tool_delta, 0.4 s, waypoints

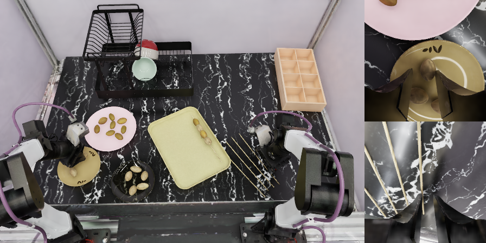R 310 939 383, -7 99 15, 86 -1 51, 17. L -381 919 433, 44 76 48, 73 2 -69, 34. Camera 956, -1 85 53, 100 1 0

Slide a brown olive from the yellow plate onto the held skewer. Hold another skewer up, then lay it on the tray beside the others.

R497493508501499501499 L490505505500499497501
